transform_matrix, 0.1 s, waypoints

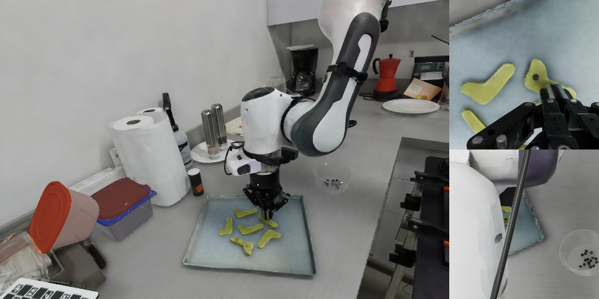R 504 185 28, -1 0 -100, -99 -12 1, 7. Camera 251 594 488, 60 -66 -45, -77 -62 -13
matrix: 0.120 -0.993 -0.015 0.504 -0.993 -0.120 0.002 0.185 -0.004 0.014 -1.000 0.028; gripper: 0.007

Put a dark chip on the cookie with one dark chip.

matrix: 0.114 -0.993 -0.005 0.508 -0.993 -0.114 0.001 0.188 -0.001 0.005 -1.000 0.025; gripper: 0.000
